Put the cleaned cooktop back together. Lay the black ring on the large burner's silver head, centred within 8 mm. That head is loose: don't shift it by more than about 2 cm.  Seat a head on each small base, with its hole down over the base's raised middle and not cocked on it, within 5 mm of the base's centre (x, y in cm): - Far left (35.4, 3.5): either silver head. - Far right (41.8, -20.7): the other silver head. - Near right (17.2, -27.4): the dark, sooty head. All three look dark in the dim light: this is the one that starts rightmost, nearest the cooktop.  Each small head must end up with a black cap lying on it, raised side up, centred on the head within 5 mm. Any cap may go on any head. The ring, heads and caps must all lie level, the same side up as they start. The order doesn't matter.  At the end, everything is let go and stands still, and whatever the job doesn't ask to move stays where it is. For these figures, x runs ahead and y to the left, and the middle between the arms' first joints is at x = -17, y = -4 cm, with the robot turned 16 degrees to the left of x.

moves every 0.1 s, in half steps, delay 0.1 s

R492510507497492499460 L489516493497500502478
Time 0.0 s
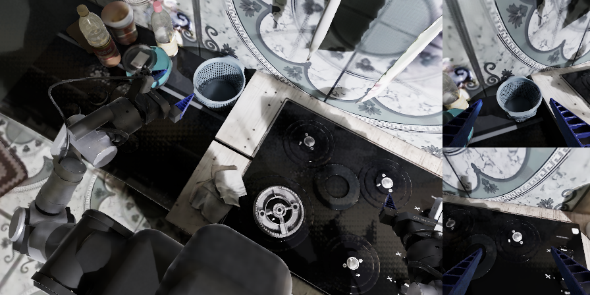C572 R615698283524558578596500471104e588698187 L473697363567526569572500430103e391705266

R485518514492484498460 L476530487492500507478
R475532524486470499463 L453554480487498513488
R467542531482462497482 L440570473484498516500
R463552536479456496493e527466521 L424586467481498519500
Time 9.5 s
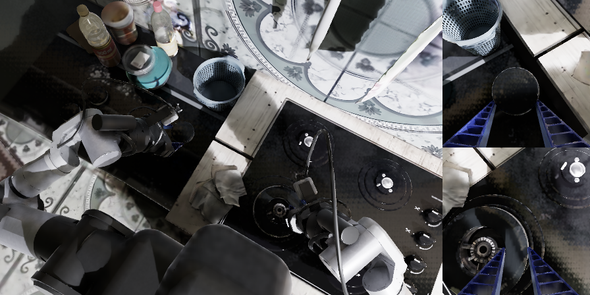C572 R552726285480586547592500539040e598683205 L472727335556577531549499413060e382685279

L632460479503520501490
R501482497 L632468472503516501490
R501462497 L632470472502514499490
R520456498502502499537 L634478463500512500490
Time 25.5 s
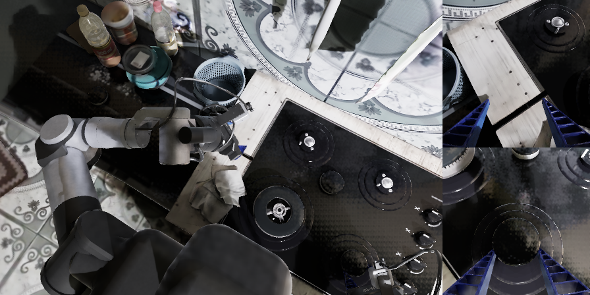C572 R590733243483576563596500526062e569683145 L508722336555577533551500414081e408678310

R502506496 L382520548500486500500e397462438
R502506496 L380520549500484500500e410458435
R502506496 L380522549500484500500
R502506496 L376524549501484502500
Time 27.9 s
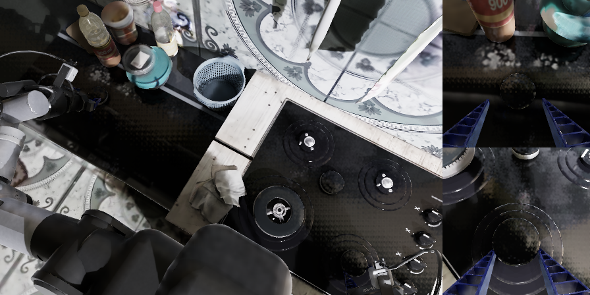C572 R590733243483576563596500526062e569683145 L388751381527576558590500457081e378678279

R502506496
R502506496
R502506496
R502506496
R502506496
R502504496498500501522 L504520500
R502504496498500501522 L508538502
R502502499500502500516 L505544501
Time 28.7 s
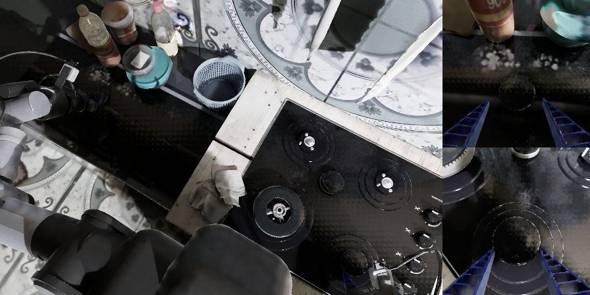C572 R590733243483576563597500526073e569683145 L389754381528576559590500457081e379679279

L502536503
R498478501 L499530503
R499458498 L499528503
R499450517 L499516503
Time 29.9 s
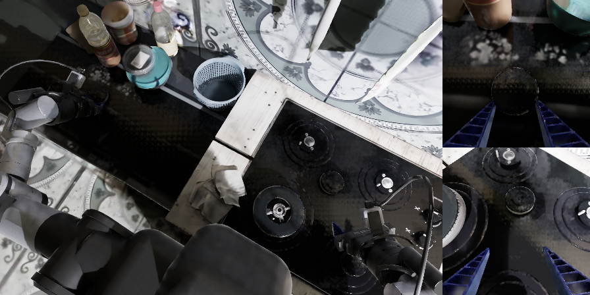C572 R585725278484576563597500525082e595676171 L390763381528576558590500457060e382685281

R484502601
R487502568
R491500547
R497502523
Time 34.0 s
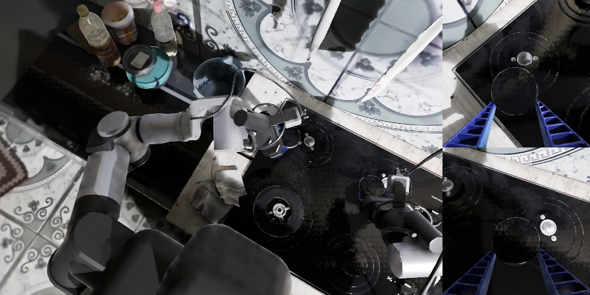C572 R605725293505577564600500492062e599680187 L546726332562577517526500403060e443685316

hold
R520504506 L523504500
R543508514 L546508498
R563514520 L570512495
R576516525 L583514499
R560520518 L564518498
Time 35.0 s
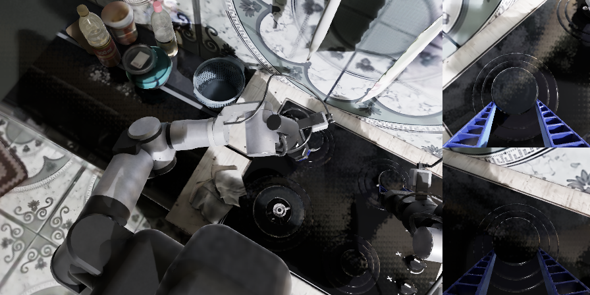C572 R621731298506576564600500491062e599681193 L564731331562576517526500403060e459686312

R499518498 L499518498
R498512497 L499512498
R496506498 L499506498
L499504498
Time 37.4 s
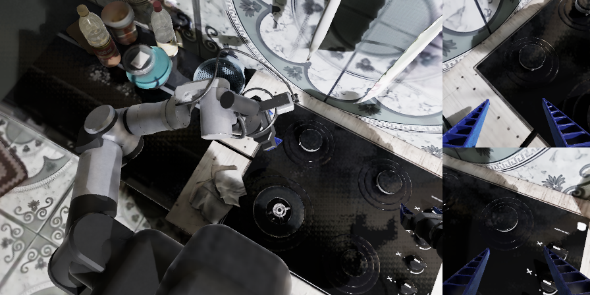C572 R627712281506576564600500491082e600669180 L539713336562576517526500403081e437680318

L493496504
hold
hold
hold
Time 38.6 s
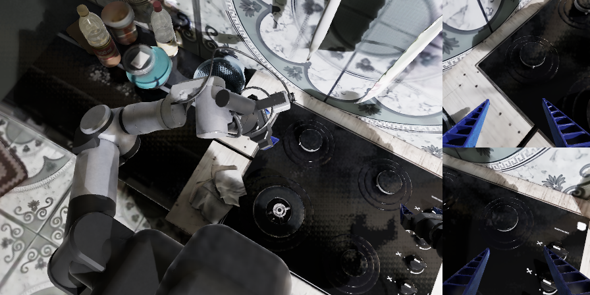C572 R627712281505576564600500491082e600669180 L537712336562576517526500403081e436680318

hold
hold
hold
hold
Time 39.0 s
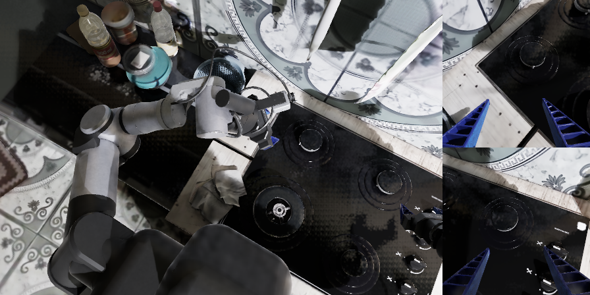C572 R627712281505576564600500491082e600669180 L537712336562576517526500403081e436680318

done
